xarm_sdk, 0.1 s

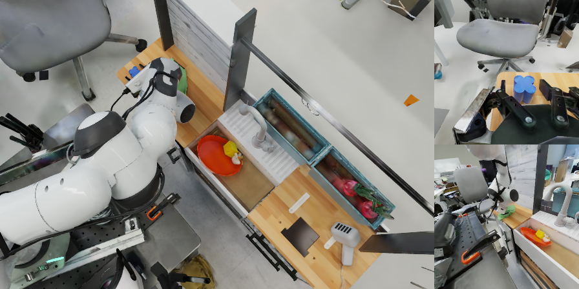R 515 355 139, -10 88 -46, 99 12 1, 65. Camera 395 -288 1368, 15 19 -97, 78 -63 0
arm.set_servo_cartesian([514.9, 355.0, 139.3, 178.6, -62.5, 98.3])
arm.set_gripper_position(632)

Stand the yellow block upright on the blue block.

arm.set_servo_cartesian([517.5, 324.7, 170.1, 178.7, -62.4, 98.2])
arm.set_gripper_position(638)
